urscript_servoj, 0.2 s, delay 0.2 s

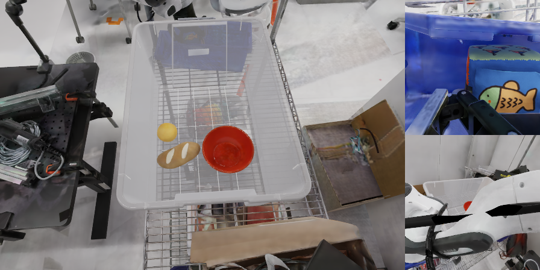R joints 15 62 20 -70 -37 135 140, 700 362 78, 21 -3 -98, 98 -3 21, 70. Camera 719 -352 708, 1 45 -89, 100 -3 0
servoj([0.2595, 1.0810, 0.3542, -1.2273, -0.6418, 2.3646, 2.4481])
rq_move(54)

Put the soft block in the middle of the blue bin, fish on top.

servoj([0.2801, 1.2340, 0.3608, -0.9684, -0.6208, 2.2855, 2.3668])
rq_move(171)
